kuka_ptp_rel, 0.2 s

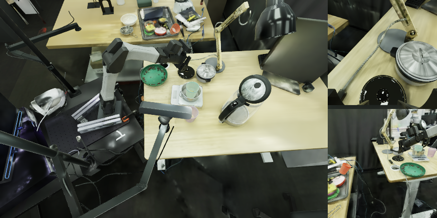R joints 27 115 82 -1 0 0, 492 246 77, 75 37 -55, 45 -89 0, 50. Camera 318 -453 831, 3 46 -89, 100 -6 0

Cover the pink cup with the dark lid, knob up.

PTP_REL {A1 0.11, A2 3.42, A3 -0.03, A4 6.10, A5 0.21, A6 -0.09}
